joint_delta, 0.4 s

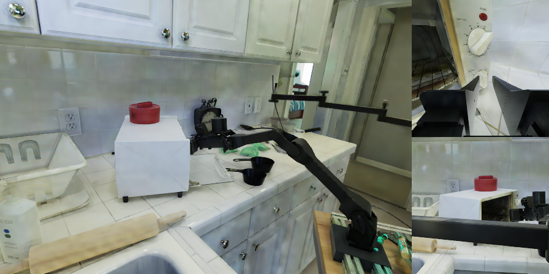R joints -14 145 122 11 -14 -2, 705 -129 83, 98 2 -21, 1 -100 -2, 24. Camera 237 748 433, 37 -88 -31, -91 -40 6

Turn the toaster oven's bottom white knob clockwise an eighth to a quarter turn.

R497541574466496544501
